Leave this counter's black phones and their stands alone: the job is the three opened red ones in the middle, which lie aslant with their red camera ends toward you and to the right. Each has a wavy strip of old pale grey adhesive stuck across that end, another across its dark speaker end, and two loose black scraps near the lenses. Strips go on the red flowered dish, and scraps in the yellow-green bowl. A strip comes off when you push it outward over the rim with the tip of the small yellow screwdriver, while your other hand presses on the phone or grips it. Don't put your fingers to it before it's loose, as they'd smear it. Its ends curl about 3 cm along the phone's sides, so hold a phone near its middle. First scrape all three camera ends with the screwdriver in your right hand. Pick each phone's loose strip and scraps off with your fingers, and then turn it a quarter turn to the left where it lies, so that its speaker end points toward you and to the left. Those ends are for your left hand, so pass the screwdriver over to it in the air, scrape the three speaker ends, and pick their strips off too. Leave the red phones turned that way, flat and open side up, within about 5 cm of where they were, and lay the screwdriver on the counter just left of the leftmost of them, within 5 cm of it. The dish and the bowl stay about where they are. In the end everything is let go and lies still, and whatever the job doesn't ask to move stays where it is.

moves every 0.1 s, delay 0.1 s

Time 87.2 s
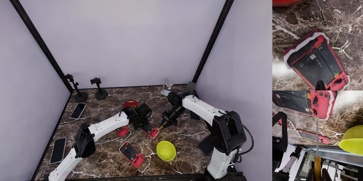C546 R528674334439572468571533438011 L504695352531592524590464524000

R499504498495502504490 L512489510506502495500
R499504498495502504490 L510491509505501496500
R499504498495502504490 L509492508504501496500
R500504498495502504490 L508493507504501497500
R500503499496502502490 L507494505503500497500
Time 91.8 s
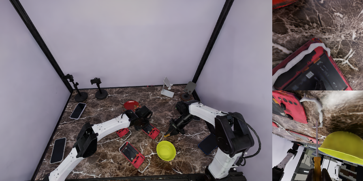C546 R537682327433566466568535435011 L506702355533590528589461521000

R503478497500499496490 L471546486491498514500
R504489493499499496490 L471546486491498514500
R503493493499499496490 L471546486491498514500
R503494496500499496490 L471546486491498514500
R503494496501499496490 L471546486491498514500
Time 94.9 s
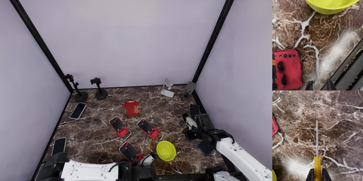C546 R567687336474583550594510534011 L502694286534590527566498425023

R504514530518497497490 L493491498
R504510527515499498490 L493491497
R504512522513500499490 L493491497
R504515518510500499490 L494492497
R504515515509500499490 L496494498
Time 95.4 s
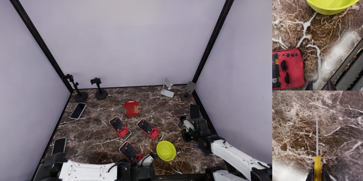C546 R567698340473578556593505537011 L501692286535589529566499425023

R504510515509500499490 L497499499
R504507515509500499490 L497503500
R504504514509500499490 L497504500
R504504512508500499490 L498503500
R504503511507500499490 L498502500
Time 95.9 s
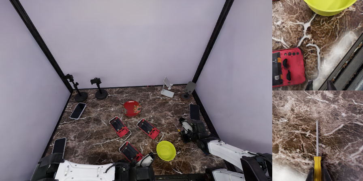C546 R567702342473577558593504538011 L500691286535589529565499424023

R505503510507500499490 L498502500
R505502508506500499490 L498502500
R505501506505500499490 L499502500
R504501505504500499490
R504501505504500499490
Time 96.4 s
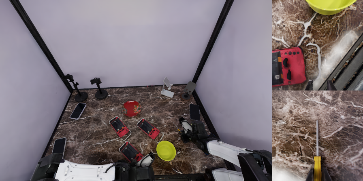C546 R567703343473576560593504538011 L500691286535589529565499424023

R504501505504500499490
R503501505504500499490
R502500504503500499490
R501499503
R501499502
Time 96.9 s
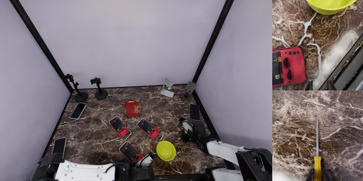C546 R568703344473574562592502538011 L500692286535589529565499424023

R501499502
R501499501
R500499501
hold
hold
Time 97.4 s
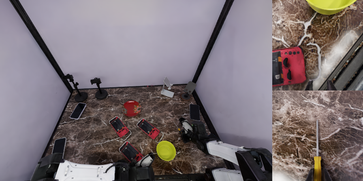C546 R568703344473574562592502538011 L500692286535589529565499424023

R500499501500500500519
R500499500500500500519
R500499500500500500517
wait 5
R499482500
R499465500
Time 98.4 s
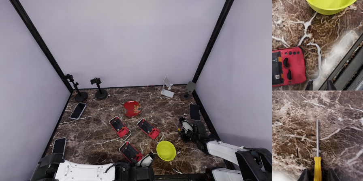C546 R568703344473574562592502538029 L500692286535589529565499424023

R491455499496497498500 L510508506500501499500
R484456497491495495500 L519515512
R471479487478490490500 L523522515
R460500475467486485500 L526521515500500496500
R456513470461484481500 L520513511500500494500
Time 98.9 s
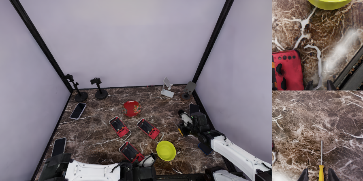C546 R561685347472575560589498545029 L501699287531590529565502424023

R456516468460484478500 L517506506499500493500
R465520468464487479500 L513502503499500494500
R473522470468489481500 L508503502499500496500
R487521472475494485500 L505505501
R494516477481496488500 L503506501
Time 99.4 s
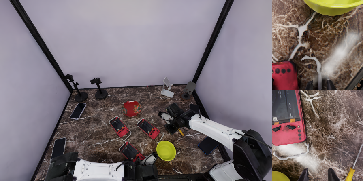C546 R541690341483597519575501566029 L505703290534589530565501424023

R499509482487499492500 L503504501
R501503487492500495500 L502503501
R502502490494501496500 L501503501
R502502492495501497500 L501503501
R501502493496501497500 L501503501
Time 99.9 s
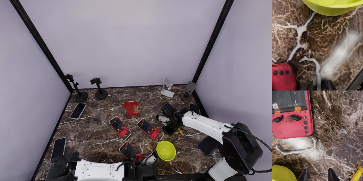C546 R541692338488599511574502567029 L505703290534589530565500424023

R500501494497501498500 L501503500
R500501495497501498500 L500503500
R500501496 L500502501
R500501498
hold
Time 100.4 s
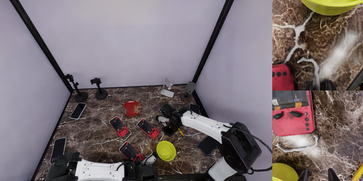C546 R541692337490599508575502566029 L505704289535589529565499424023

hold
hold
hold
L500500500500500500476
L500500500500500500476
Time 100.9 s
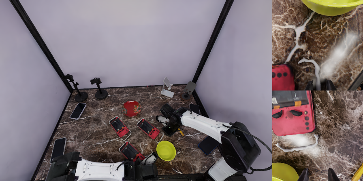C546 R541692337490599508575502566029 L505704290535589529565499424011

L500500500500500500488
L500500499500500500495
L500500499500500500495
L500500499500500500495
L499476501
L499453503
L496436519501500499495
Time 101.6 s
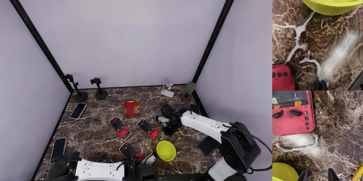C546 R541692337490599508575502566029 L505704290534590529565500424005

L498420534501500496495
L494428558503500493495
L489445572503500493495
L485468577504502495495
L485480576504504495495
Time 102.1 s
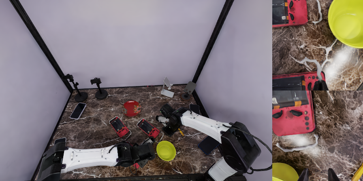C546 R541692337490599508575502566029 L501688308535588531568499427005

L489482574504505494495
L493482573505506492495
L495483574505506492495
L498484576505506492495
L501485578506506492495
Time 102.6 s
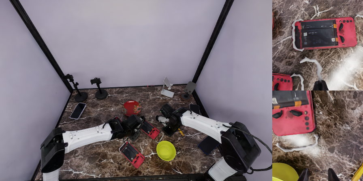C546 R541692337490599508575502566029 L491686339536587534569500428005

L501485579506506492495
R491508511501500501500 L500484578506506492495
R482515521 L500482578506506491495
R479524524502500501500 L498483577506506492495
R480527524503500502500 L496486575505506493495
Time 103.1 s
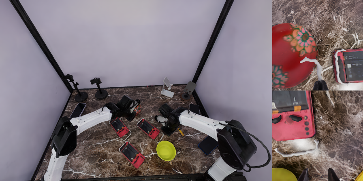C546 R538697340491599507574502567029 L485686376542582540569500428005

R489521514503501502500 L497499563503506495495
R495514508502501501500 L497512550502506496495
R499511502 L500526526500506498495
R502512497498501499500 L504531509499506498495
R504512495498501498500 L510519500501505497495
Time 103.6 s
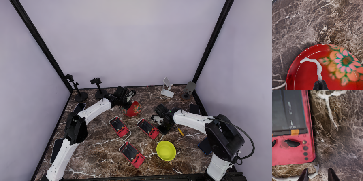C546 R535701344489599510574502567029 L479696396543581540568500427005

R504511495497501498500 L512505500503504495495
R504509495 L511496502503503495495
R503507496 L511492502503503495495
R503506496 L510490502503503496495
R503506496 L509491501502502496495
